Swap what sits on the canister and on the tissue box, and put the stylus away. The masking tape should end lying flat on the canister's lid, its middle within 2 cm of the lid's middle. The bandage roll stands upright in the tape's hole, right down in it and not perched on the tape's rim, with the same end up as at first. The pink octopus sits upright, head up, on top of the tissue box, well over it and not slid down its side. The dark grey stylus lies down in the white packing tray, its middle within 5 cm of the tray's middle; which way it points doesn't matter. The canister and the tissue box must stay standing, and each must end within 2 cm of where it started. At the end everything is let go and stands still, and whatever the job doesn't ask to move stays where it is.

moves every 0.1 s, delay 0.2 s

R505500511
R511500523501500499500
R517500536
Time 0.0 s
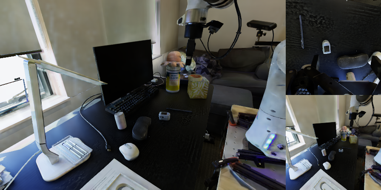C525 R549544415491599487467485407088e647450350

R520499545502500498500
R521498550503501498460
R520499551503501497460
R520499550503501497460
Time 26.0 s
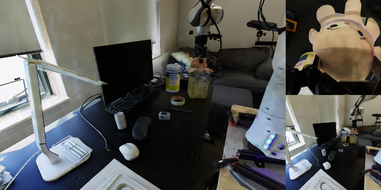C525 R592562497500600498501498400084e608449389

R504506501
R503506503
R502506504
R502503505
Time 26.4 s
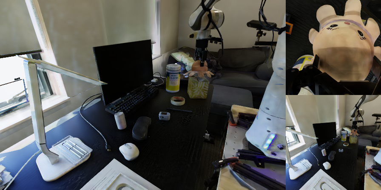C525 R593566496501600499502499400084e608449389

R501502505
R500502505
R500503505
R500504505
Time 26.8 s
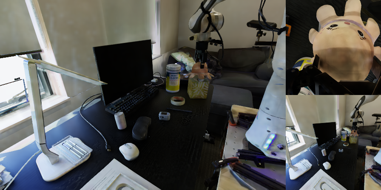C525 R593569496501600499502499400084e607449390

R500503505
R499500505
R499497506
R499494506
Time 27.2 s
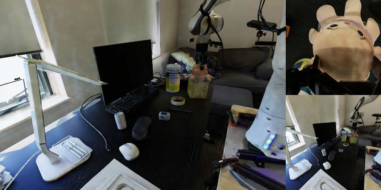C525 R593572496501600499502499400084e606450391

R499493506
R499493506
R499493506
R499493505
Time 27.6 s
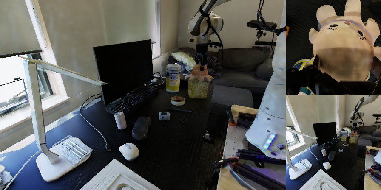C525 R593572496501600499502499400084e606450392

R500494504
R500495503
R500497501
R500498499
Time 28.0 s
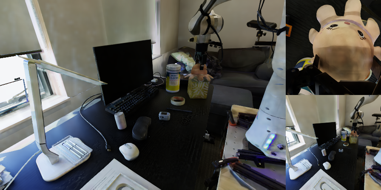C525 R593571497500600500502500400084e606450392

R500499498
R500500497
R499500497
R499500498
hold
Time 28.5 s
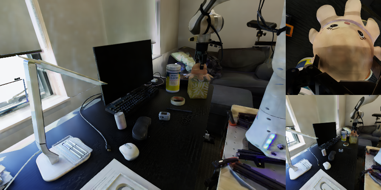C525 R593571497500600500501500400084e606450392

hold
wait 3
R499499499500500500514
R500499499500500500505
R500499500500500500505
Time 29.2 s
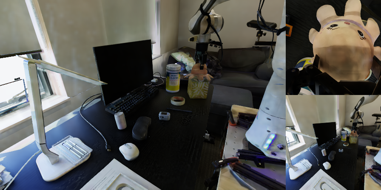C525 R593571497500600500502500400084e606450392

hold
hold
hold
hold
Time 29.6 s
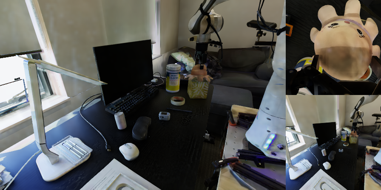C525 R593570497500600500502500400088e606450392

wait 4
R500487499
R500474499
R500455499
R500441499501501499500
R493446492501503498500
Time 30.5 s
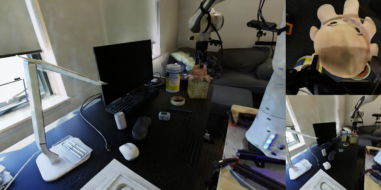C525 R592566497498600499502499400088e608449389

R484457484501506498500
R476479477501507497500
R471496473501508496500
R469510470501509496500
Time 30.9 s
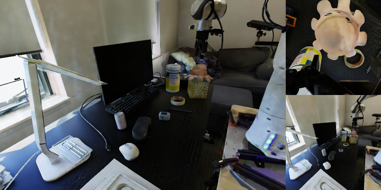C525 R588550494497600499499499400088e612447383

R469516469501510496500
R470519472502510497460
R472520474503510498460
R473521475504510498460
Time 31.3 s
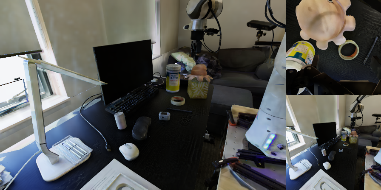C525 R577554485498600497491497400087e613446380

R474522475504511498470
R474524475503511498486
R474525476503511498495
R475527478503511498500
